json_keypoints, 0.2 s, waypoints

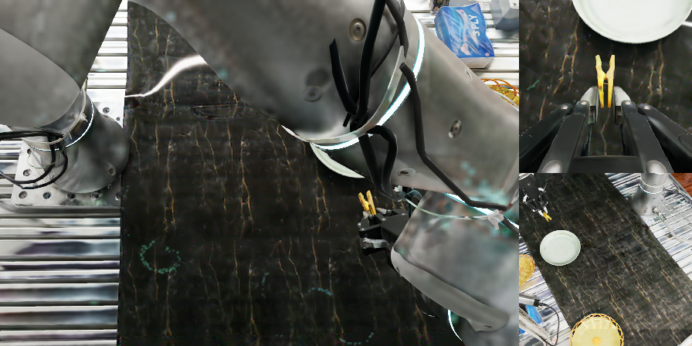R 509 -200 84, -7 54 -84, 99 14 0, 13. Camera 275 -376 842, 6 34 -94, 99 -12 2
{"arm": {"points": [518.0, -264.4, 185.0, 492.8, -202.0, 84.3, 525.7, -197.5, 84.4]}}

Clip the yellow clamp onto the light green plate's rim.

{"arm": {"points": [516.6, -266.0, 186.1, 498.2, -202.7, 85.3, 518.0, -200.1, 85.3]}}
